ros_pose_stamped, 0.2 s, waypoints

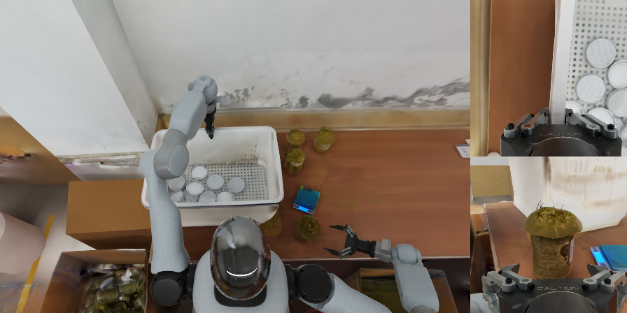R 221 -367 78, 35 87 -34, 93 -37 0, 101. L 628 139 251, -1 2 -100, -99 -10 1, 18. Camera -104 -5 1273, 52 3 -85, 2 -100 -2
right_pose: {position: {x: 0.2207, y: -0.3666, z: 0.0784}, orientation: {x: -0.679, y: -0.459, z: -0.474, w: 0.322}}
right_gripper: {position: 0.1006}
left_pose: {position: {x: 0.6281, y: 0.1395, z: 0.2513}, orientation: {x: -0.742, y: 0.670, z: 0.009, w: 0.003}}
left_gripper: {position: 0.0176}

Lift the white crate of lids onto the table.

right_pose: {position: {x: 0.2206, y: -0.3666, z: 0.0783}, orientation: {x: -0.679, y: -0.459, z: -0.474, w: 0.322}}
left_pose: {position: {x: 0.6240, y: 0.1449, z: 0.2462}, orientation: {x: -0.745, y: 0.667, z: 0.016, w: -0.002}}
left_gripper: {position: 0.0504}
